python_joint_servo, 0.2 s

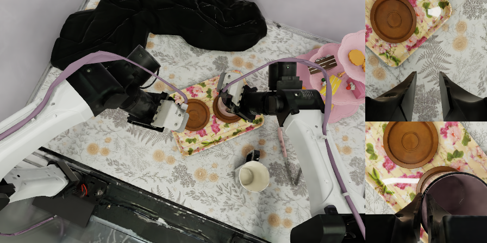R joints 21 116 93 -50 -41 -65, 369 -58 105, -4 70 -71, 100 5 0, 7. L joints -27 88 76 -61 32 58, 253 112 163, 0 -56 -83, -100 -1 1, 30. Camera 153 2 765, 19 8 -98, 36 -93 0
right.servo_j([0.370, 2.025, 1.618, -0.867, -0.723, -1.128])
right.gripper.move(0.007)
left.servo_j([-0.468, 1.543, 1.323, -1.066, 0.552, 1.014])
left.gripper.move(0.030)

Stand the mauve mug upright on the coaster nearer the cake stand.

right.servo_j([0.371, 2.033, 1.567, -0.814, -0.719, -1.112])
right.gripper.move(0.000)
